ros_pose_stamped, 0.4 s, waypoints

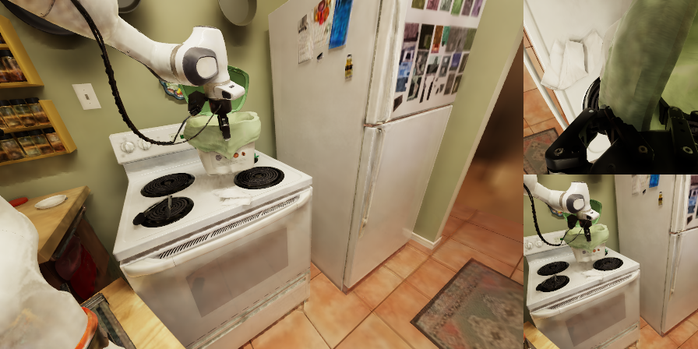R 588 128 218, 19 21 -96, 62 73 28, 52. Camera 86 -404 392, 72 54 -42, 56 -82 -9
pose: {position: {x: 0.5883, y: 0.1280, z: 0.2184}, orientation: {x: 0.343, y: 0.929, z: 0.132, w: 0.051}}
gripper: {position: 0.0519}

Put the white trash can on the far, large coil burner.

pose: {position: {x: 0.6556, y: 0.0817, z: 0.2142}, orientation: {x: 0.477, y: 0.867, z: 0.123, w: 0.074}}
gripper: {position: 0.0122}
